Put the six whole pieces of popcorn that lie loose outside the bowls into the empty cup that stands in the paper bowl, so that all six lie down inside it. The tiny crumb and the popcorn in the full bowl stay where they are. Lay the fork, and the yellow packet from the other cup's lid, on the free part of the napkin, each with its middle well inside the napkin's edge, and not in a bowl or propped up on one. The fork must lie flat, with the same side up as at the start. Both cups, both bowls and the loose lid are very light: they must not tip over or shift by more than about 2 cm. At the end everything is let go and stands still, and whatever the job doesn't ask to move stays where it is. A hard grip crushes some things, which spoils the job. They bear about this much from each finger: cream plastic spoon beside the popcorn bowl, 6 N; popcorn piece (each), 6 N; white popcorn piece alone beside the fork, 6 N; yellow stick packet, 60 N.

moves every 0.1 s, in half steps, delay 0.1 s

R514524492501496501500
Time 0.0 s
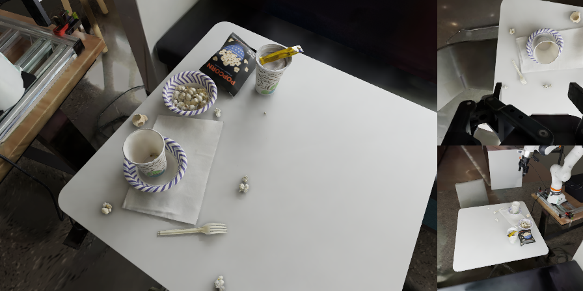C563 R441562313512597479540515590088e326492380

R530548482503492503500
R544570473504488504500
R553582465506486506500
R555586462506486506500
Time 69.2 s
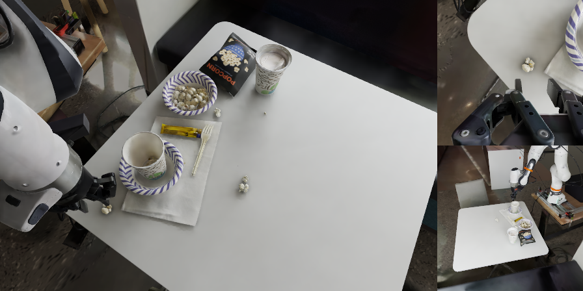C563 R437645289500600500594500534040e384493345

R507520487
R510516487
R511514489
R513512490
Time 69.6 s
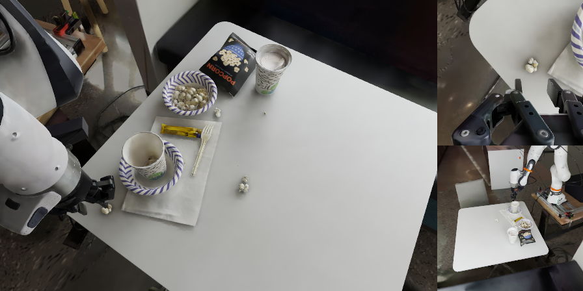C563 R436646288500600500594501534040e385494344

R513510490
R513510490
R510510490
R507508493
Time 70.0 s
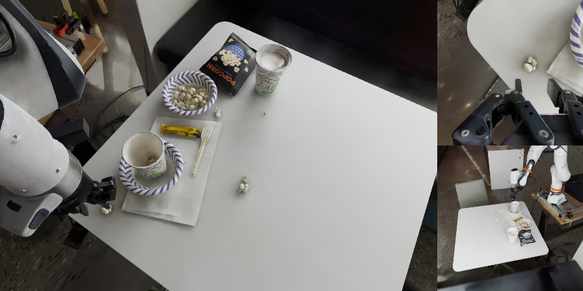C563 R437647288500600500594500534040e386494343

R504506496
hold
hold
hold
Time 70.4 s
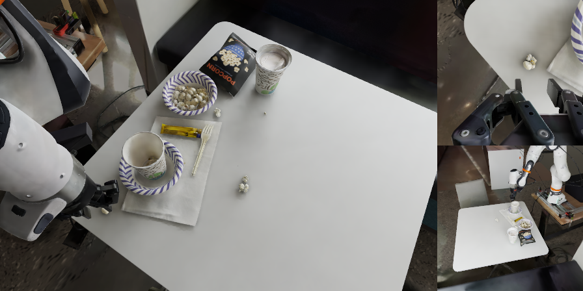C563 R438648287500600500594500535040e388495343

R499496501
R499496501
R499496501
R499496501
R499496501
R499496501
R499496501
R499496501
R499496501
R499496501
R497498503
R497498503
R496500504
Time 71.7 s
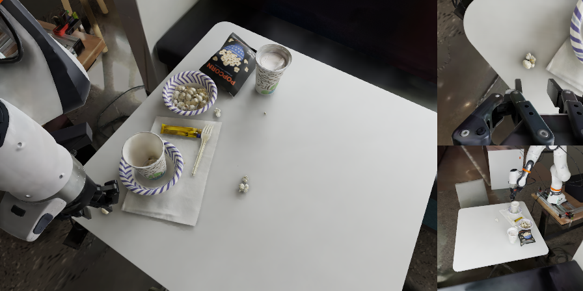C563 R438648286500600500594500534040e388495343

R496500504
R494516517
R491532528
R494530525
R496540521
R499544513
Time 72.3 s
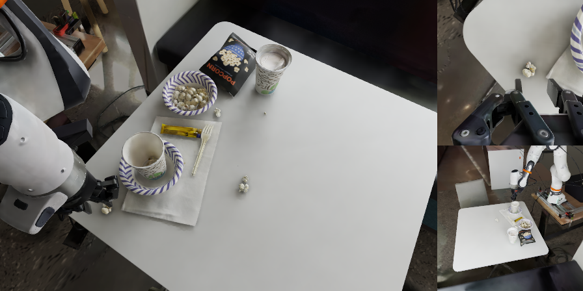C563 R437650290500600501594499534040e388495343

R500548508
R501542504
R501538499
R501536496
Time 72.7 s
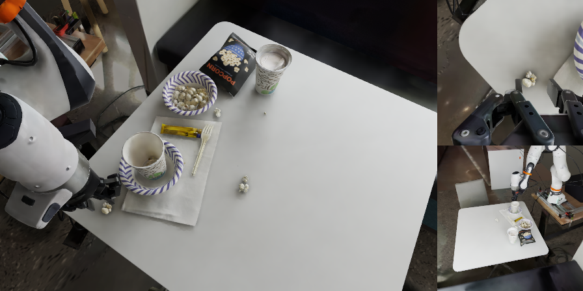C563 R436654292500600501594499534040e390497342

R503534494
R503534492
R503534492
R503534492
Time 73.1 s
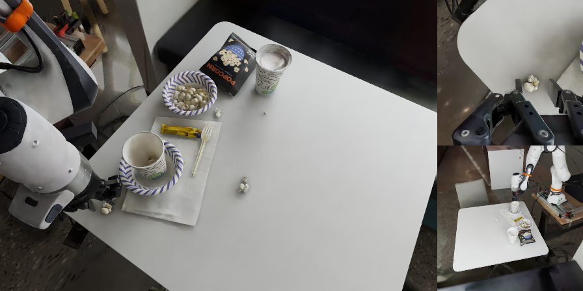C563 R435657292500600500594499534040e392498340

R506530492
R507524493
R509520492
R511516492
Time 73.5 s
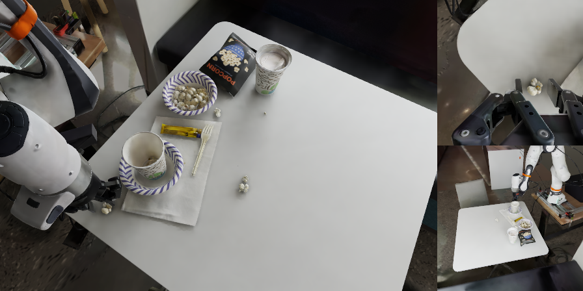C563 R435659293500600500594500534040e393499339

R510516490
R510516490
R509514492
R506512494
R504508496
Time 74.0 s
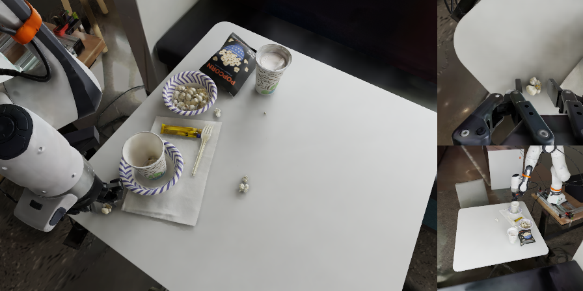C563 R436660292500600500594500534040e395500339

hold
hold
R500496500
R499496501
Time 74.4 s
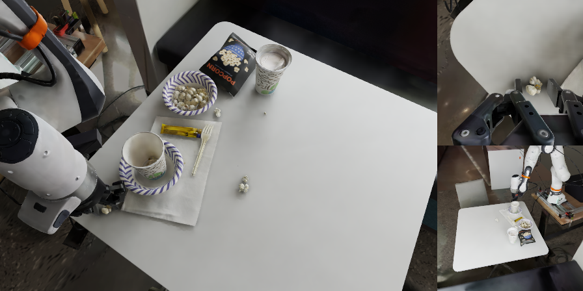C563 R436661291500600500594500535040e396501338

R499496501
R499496501
R499496501
R500496503
R499496504
R499496504
R497496503
R499496501
R499496501
R497496503
R497496503
R497498503
R496498504
R496500504
R497500503
hold
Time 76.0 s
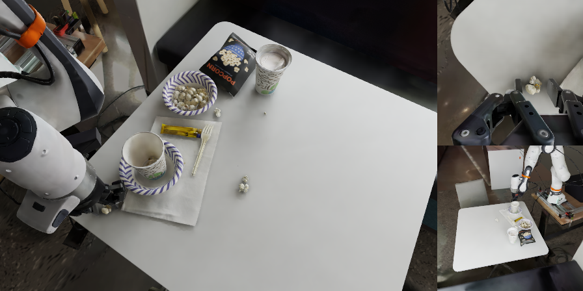C563 R436661291500600500594500535040e395501338

hold
hold
R500500500500500500481
R500500500500500500481
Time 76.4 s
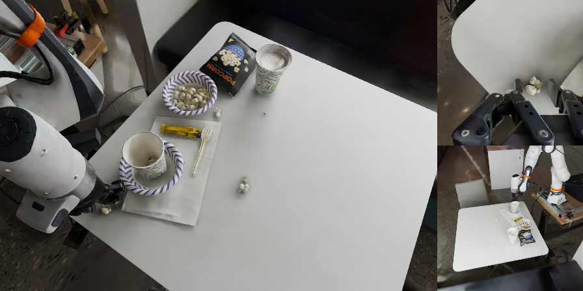C563 R436661291500600500594500535039e395501338

R500500500500500500484
R500500500500500500494
hold
hold
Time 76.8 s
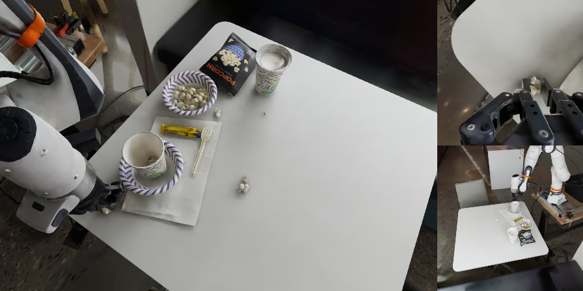C563 R436661291500600500594500535021e395501338

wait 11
R503472503
R504446504
R515410518501504501500
R525382531500508503500
R534364545500510503500
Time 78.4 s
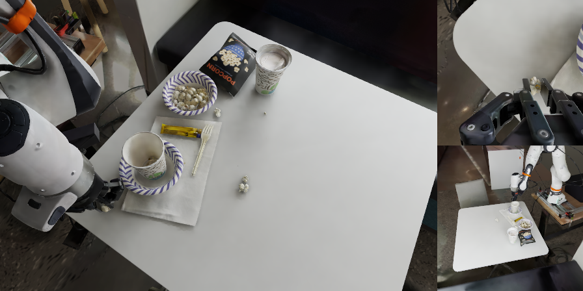C563 R438654292501600500594499534021e391498342

R536358554499512501500
R541364561499514501500
R542374562499516501500
R546414564499518504500
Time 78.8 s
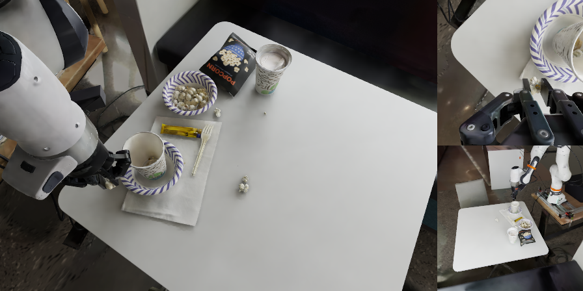C563 R446634300501600501596498529021e378490351

R551450565499518504500
R558480564497518506500
R560514558497518506500
R559534551496518507500
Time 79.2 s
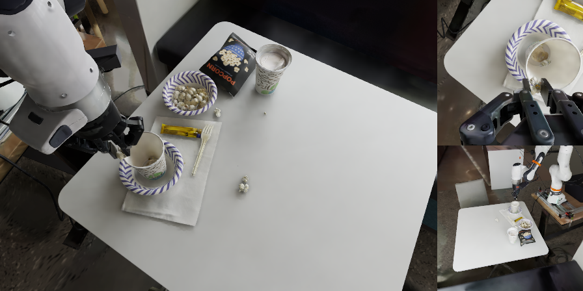C563 R453625311503600502598497521021e371487356

R555544538496516507500
R542558517497512506500
R533562499496508504500
R524562490497506503500
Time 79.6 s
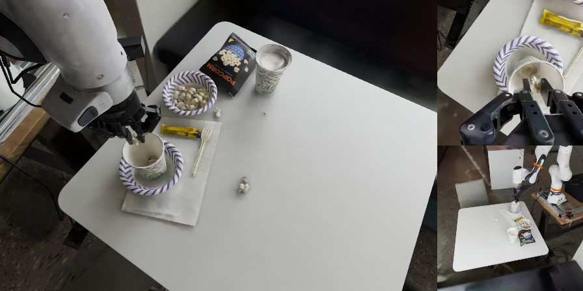C563 R458629319501600502599499516021e376488356

R523554489
R523546489
R523536492
R523532492
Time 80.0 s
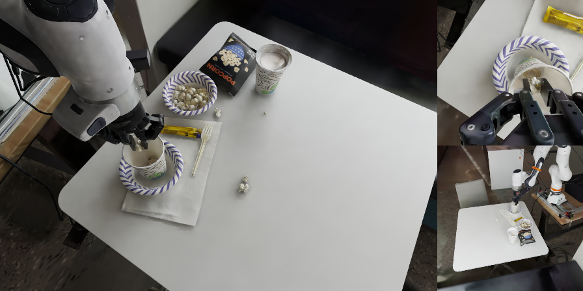C563 R458635319500600501599500515021e381490355

R523532492
R521532493
R521534493
R520530492
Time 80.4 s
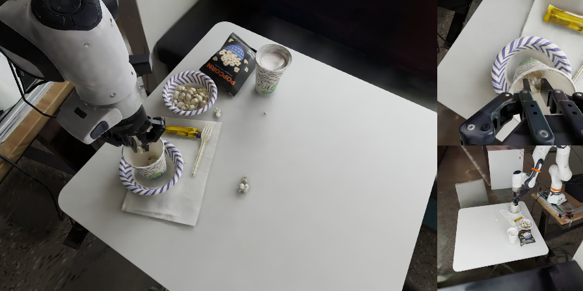C563 R458638319500600501599500514021e384491355

R520524492
R520518492
R521514490
R521514490
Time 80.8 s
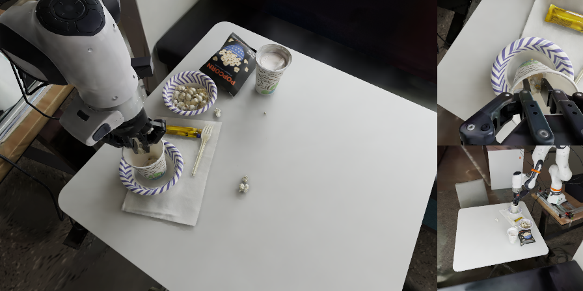C563 R458639319500600501599500514021e385492354

R517514492
R511512494
R506508497
hold
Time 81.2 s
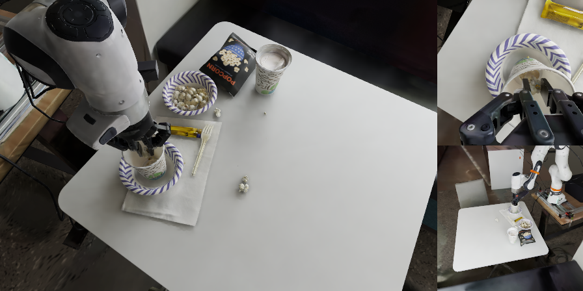C563 R461641318500600500599500514021e388493354

hold
R499496501
R497494503
R497496503
R497496503
R497496503
R497496503
R497496503
R497496503
R497496503
R497496503
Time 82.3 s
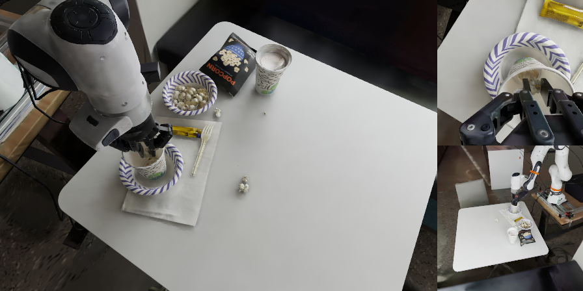C563 R461641318500600500599500514021e389493354

R496498501
R494498503
R494500503
R496500501
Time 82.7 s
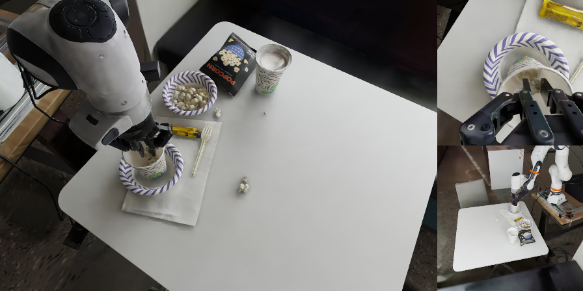C563 R461641318500600500599500514021e388493354

hold
hold
hold
hold
R499500499500500500507
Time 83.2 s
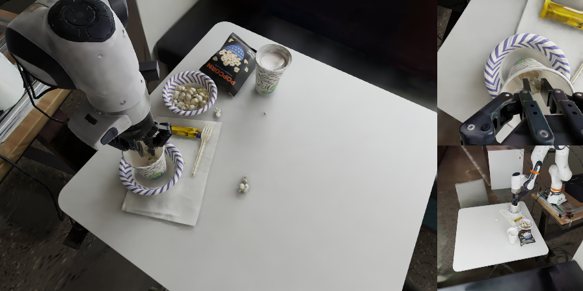C563 R461641318500600500599500514021e388493354

R499500499500500500507
R499500499500500500505
hold
hold
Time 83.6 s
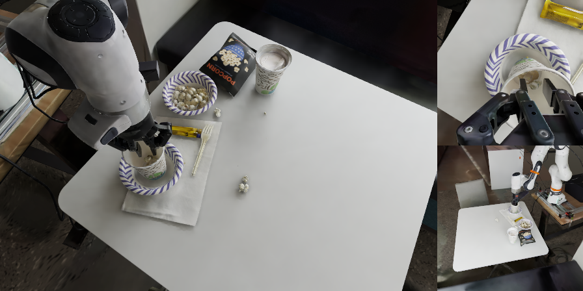C563 R461641318500600500599500514028e388493354

hold
hold
R500472500
R500444500
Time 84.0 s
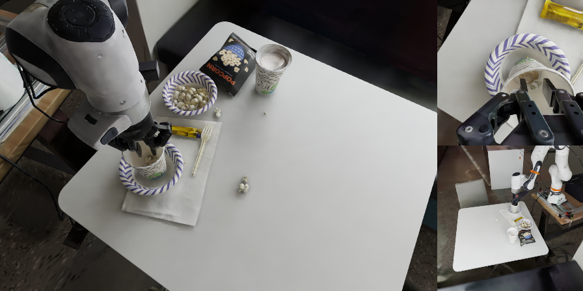C563 R461641318500600500599500514028e387492354

R520418492500502500500
R540400483499504501500
R565422472497508503500
R585454464496510504500
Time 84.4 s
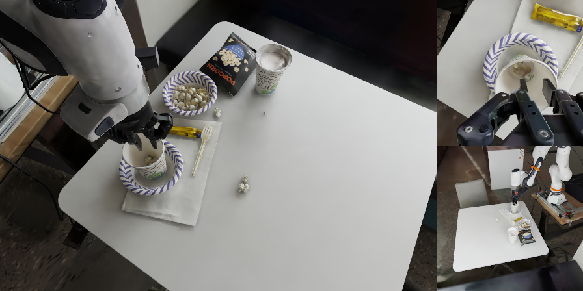C563 R464631318502600502599498513028e382490355

R594486458496510504500
R572510465496508507500
R577532464497510508500
R585544464497512508500
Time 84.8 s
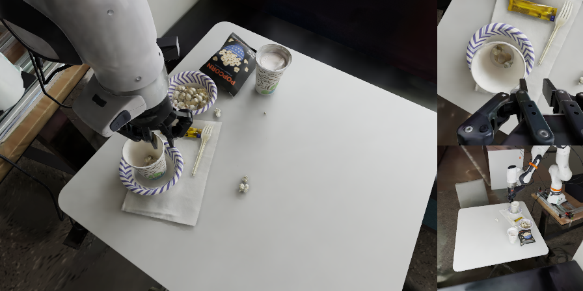C563 R474624314503600501599497510028e385491355

R598548462499512507500
R605558461499512507514
R606566462500512506514
R606572465500514506511
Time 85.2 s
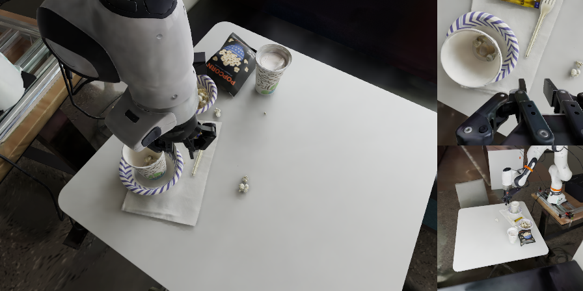C563 R485628309502600500600498506035e395497352

R582560475500510506500
R581560474500510506500
R584560474501512504500
R589562471501512504500
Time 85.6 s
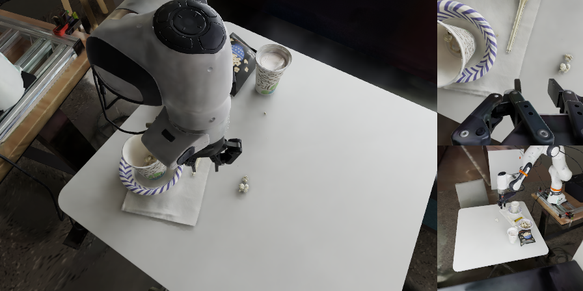C563 R495634306502600499600498502042e405504350

R575556476501510504500
R569556476501510504500
R564554479501510504500
R560548481503510503500
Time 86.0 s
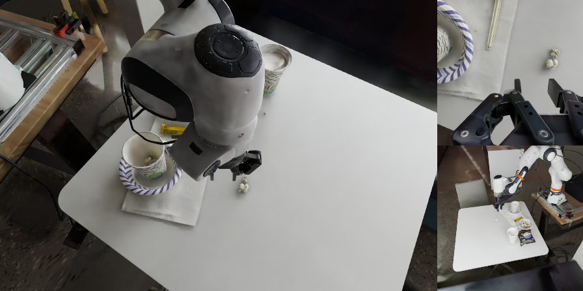C563 R504639303501600499600499499042e412511348

R554546480503508503500
R547542485503508503500
R535538487503508503500
R533534490503506503500
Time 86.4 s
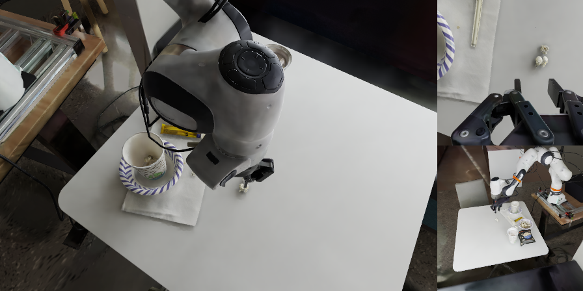C563 R510642301501600499600499497042e417517347

R528534492503506503500
R528532492503506503500
R528534492503508503500
R528534492503508503500
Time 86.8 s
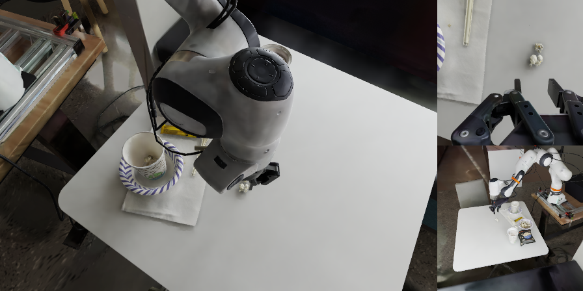C563 R512644300502600499600498496042e419519346

R524532493503506503500
R520530494503506503500
R514528497503506503500
R511526497503506503500
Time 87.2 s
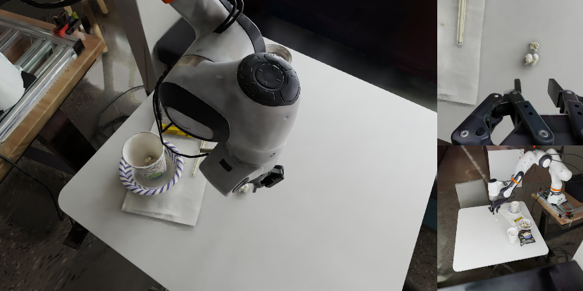C563 R514645299502600499600498495042e420522345

R510524499503504503500
R510524499503504503500
R509522497
R507516496
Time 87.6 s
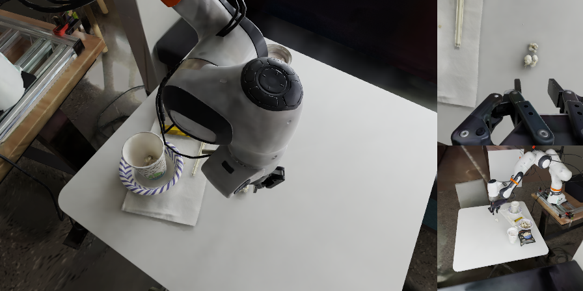C563 R515646299501600500600499494042e421523345

R506508497
hold
R500496500
R497494500
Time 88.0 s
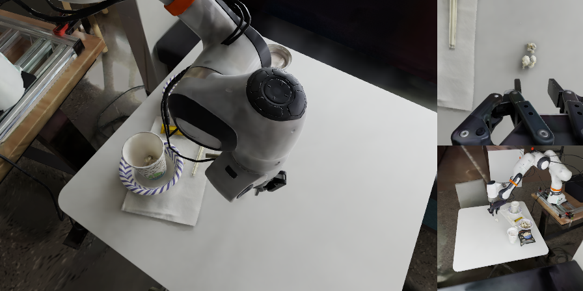C563 R516649299500600501600500493042e422525344

R496496501
R494498500
R494498500
R494498500
R494498500
R494498500
R494498500
R496498501
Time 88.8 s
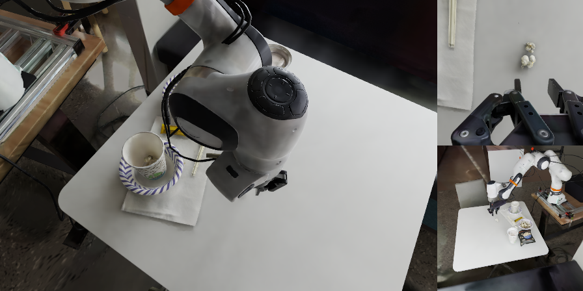C563 R516648299500600500600500493042e422525344

R496498501
R496498501
R496498501
R496498501
R496498501
R497496503
hold
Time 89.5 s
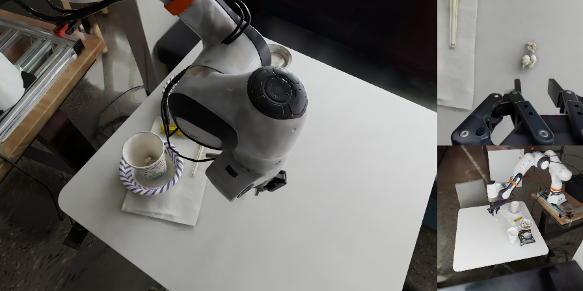C563 R516648299500600500600500493042e422525344

hold
hold
hold
hold
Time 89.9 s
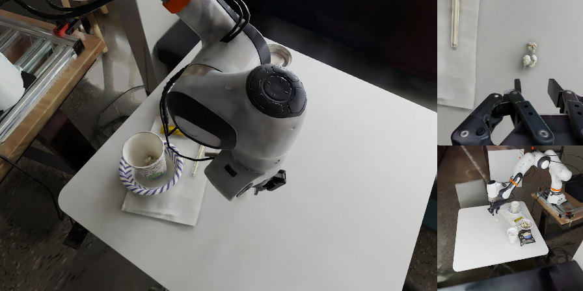C563 R515648299500600500600500493042e422525344

hold
R506518511
R508532523
R510532521
R514542517
R517546509
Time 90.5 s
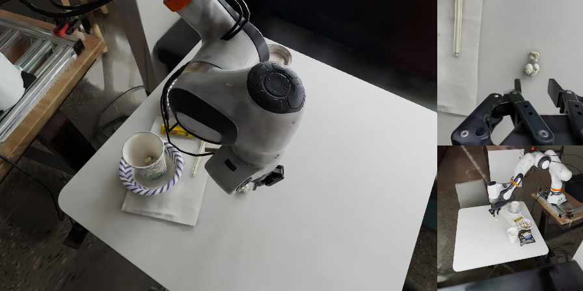C563 R515650303499600501600501493042e422525345

R517550503
R517542497
R516540493
R514534492
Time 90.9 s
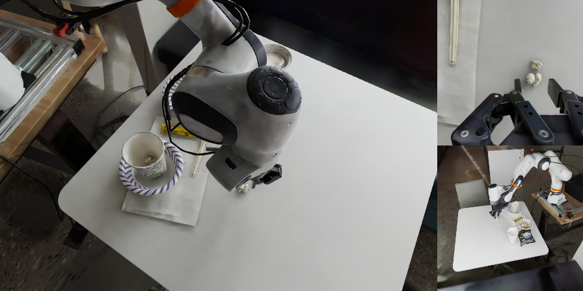C563 R515654305499600501600502493042e423527345

R516532490
R514534492
R514528492
R514528492
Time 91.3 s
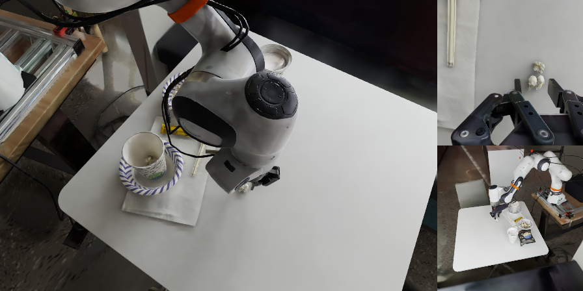C563 R515657305498600501600502493042e424528345

R511528492
R511524492
R513522493
R513518493
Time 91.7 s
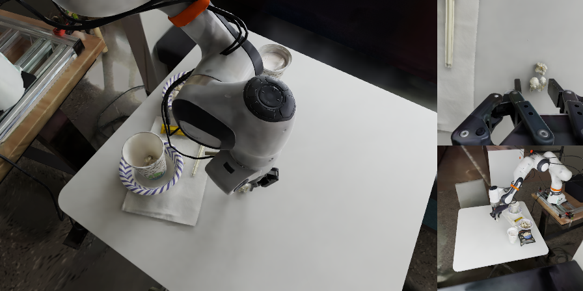C563 R514659304498600501600502493042e424529345

R513516493
R513516493
R513516493
R511514494
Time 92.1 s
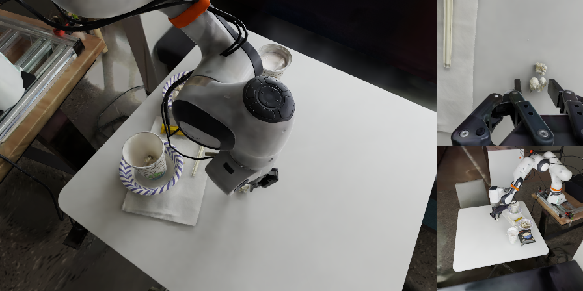C563 R515659304499600500600501493042e425529345

R510512496
R510506496
R509500497
R509498497
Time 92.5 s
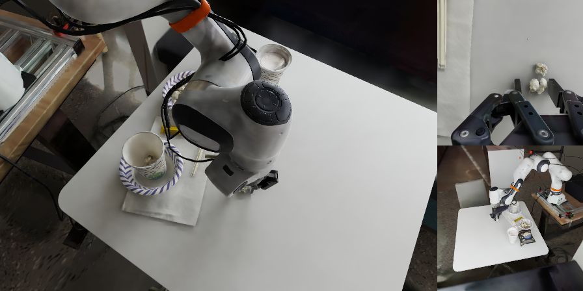C563 R515661304500600499600500493042e425531345

R507496499
R504498501
hold
hold
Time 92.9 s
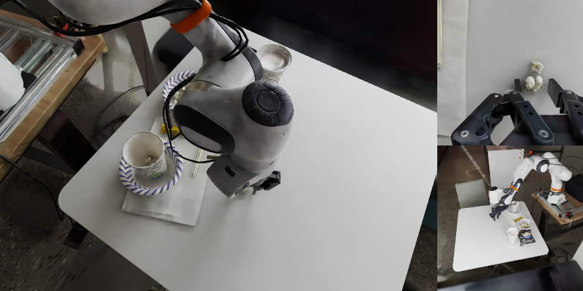C563 R516661303501600500600499493042e425531344

R497502503
hold
hold
hold
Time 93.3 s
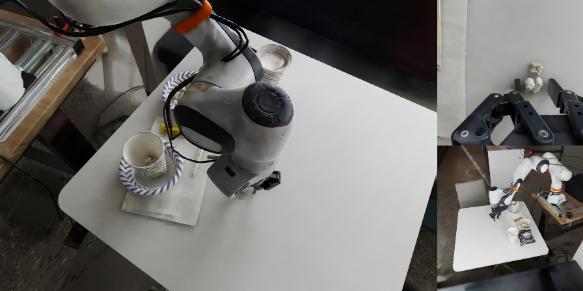C563 R516661303501600500600499493042e425531344

hold
hold
R497498500499500501481
R499498499499500501481
R499498499499500501484
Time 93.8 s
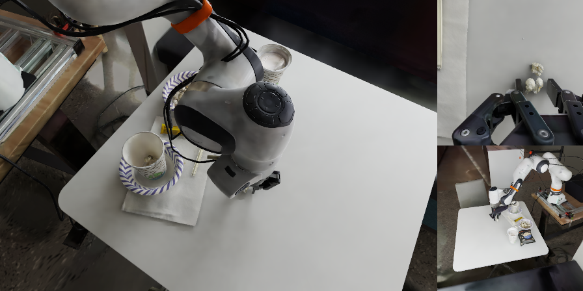C563 R516661304500600500600500493039e425531344

R499498499500500500494
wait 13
R499472501
R496444501
R469416508500494500500
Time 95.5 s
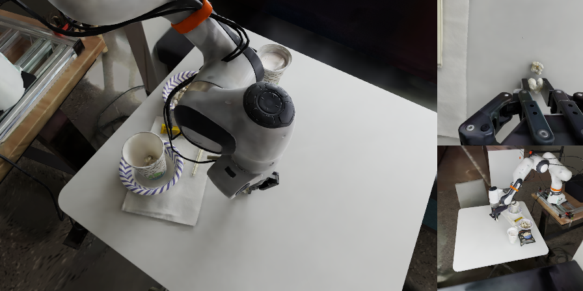C563 R516660303500600500600500493023e425530344

R438394517500488503500
R398392525500480503500
R368394532499476504500
R350400536499472504500
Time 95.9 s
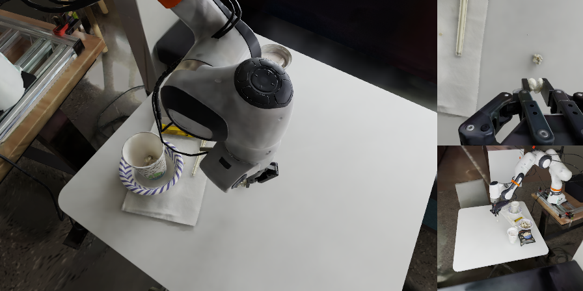C563 R512648304501600501600499499023e419521346

R381428530497480503500
R381430530496478501500
R378430528494476500500
R367424528494472497500
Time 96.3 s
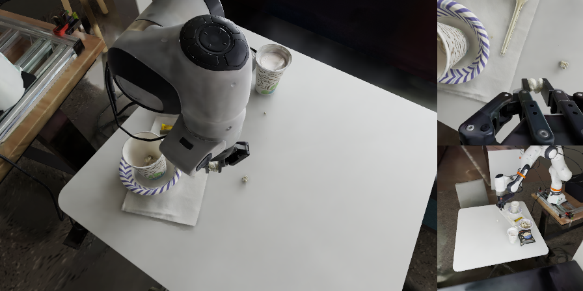C563 R496636307499600502600501510023e407506349

R367434528494472497500
R371446526494474497500
R378462525494476497500
R387492522494476497500
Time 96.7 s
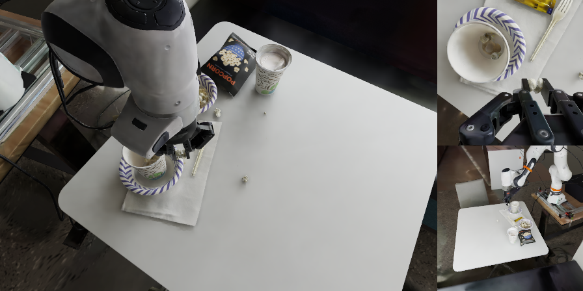C563 R479628311499600503598501522023e393496352

R397514521494478497500
R409528516494480497500
R436538510493486496500
R462538504493490496500
